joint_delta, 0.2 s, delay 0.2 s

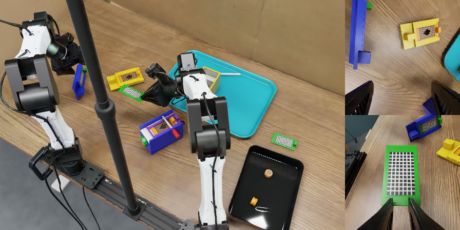R joints 38 124 94 -35 -56 -38, 297 157 146, -31 80 -51, 94 16 -31, 15. L joints 44 88 71 -62 25 -4, 270 408 177, 42 -19 -89, 60 -68 43, 65. Camera -259 -285 1067, 48 29 -83, 51 -86 -1

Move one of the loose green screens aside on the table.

R574573600469584417485 L500500500500500500501
